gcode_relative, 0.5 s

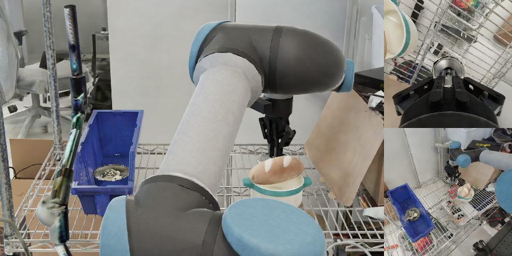R 877 -89 49, 0 0 -100, 85 53 0, 16. Camera -595 68 665, 94 4 -35, 4 -100 0

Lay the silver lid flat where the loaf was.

G91 G1 X0.3 Y-0.4 Z-16.9 A0.0 B0.0 C0.0 S0.0
